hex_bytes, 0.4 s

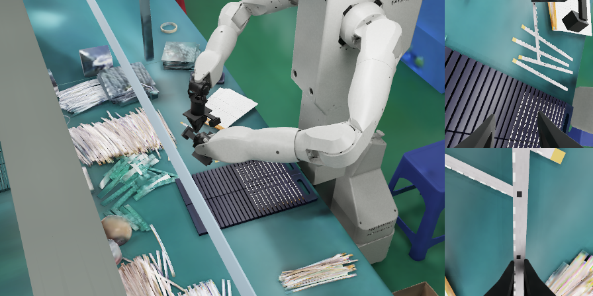R -104 1499 1719, -8 100 -6, -64 -9 -76, 8. L -44 1373 1458, 5 76 65, 61 -54 58, 39. Camera 1556, 0 68 73, 100 0 0

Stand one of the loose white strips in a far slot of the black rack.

9499766AB603759734F9C7FC8018298008008008F2
